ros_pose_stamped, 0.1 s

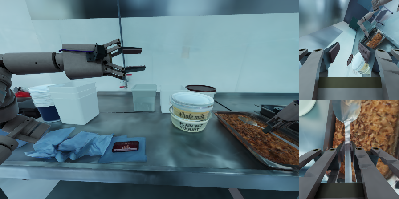R 486 -603 125, 37 4 -93, 6 -100 -2, 12. L 378 32 466, 30 -95 4, -43 -18 -88, 50. Base. Head 0 19. Camera 44 1 452, 94 1 -33, 0 -100 -1
right_pose: {position: {x: 0.4860, y: -0.6033, z: 0.1254}, orientation: {x: -0.981, y: -0.029, z: -0.190, w: 0.016}}
right_gripper: {position: 0.0121}
left_pose: {position: {x: 0.3775, y: 0.0321, z: 0.4660}, orientation: {x: 0.268, y: -0.639, z: 0.719, w: 0.062}}
left_gripper: {position: 0.0498}
base: {forward: 0.0000, left: 0.0000, turn_left: 0.000}
head: {pan: 0.000, tilt: 0.331}

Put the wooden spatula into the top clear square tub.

right_pose: {position: {x: 0.5031, y: -0.5829, z: 0.1446}, orientation: {x: -0.976, y: 0.001, z: -0.214, w: 0.034}}
right_gripper: {position: 0.0000}
left_pose: {position: {x: 0.3776, y: 0.0320, z: 0.4658}, orientation: {x: 0.267, y: -0.639, z: 0.719, w: 0.063}}
left_gripper: {position: 0.0500}
base: {forward: 0.0000, left: 0.0000, turn_left: 0.001}
